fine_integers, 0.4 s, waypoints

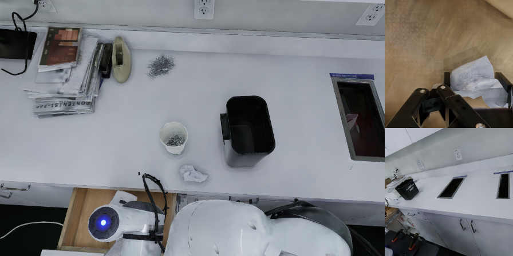R 319 639 -133, 9 12 -99, -45 89 6, 60. Camera 227 397 792, 45 0 -89, 1 -100 0
31906,63873,-13315,-6916,29404,1410,5971

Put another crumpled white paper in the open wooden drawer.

32086,64136,-14402,-6741,29099,1249,2052
